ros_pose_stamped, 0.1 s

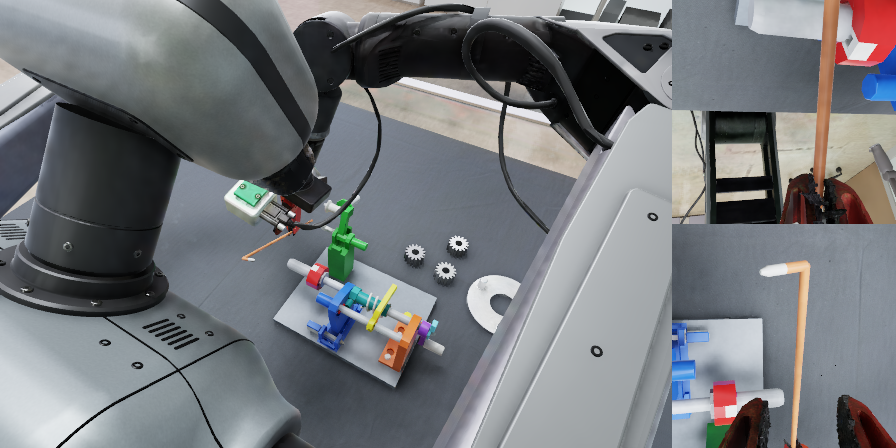R 264 50 307, -28 23 -93, 2 97 24, 22. L 340 82 194, -51 -31 -80, 28 -94 18, 3. Camera 4 -197 696, 57 33 -76, 50 -87 0
right_pose: {position: {x: 0.2641, y: 0.0502, z: 0.3070}, orientation: {x: 0.007, y: -0.983, z: -0.120, w: 0.140}}
right_gripper: {position: 0.0220}
left_pose: {position: {x: 0.3402, y: 0.0823, z: 0.1939}, orientation: {x: 0.943, y: 0.108, z: -0.288, w: 0.130}}
left_gripper: {position: 0.0030}

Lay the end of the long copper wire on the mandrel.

right_pose: {position: {x: 0.2634, y: 0.0502, z: 0.3054}, orientation: {x: 0.009, y: -0.983, z: -0.119, w: 0.141}}
right_gripper: {position: 0.0214}
left_pose: {position: {x: 0.3388, y: 0.0796, z: 0.1979}, orientation: {x: 0.942, y: 0.108, z: -0.288, w: 0.134}}
left_gripper: {position: 0.0000}
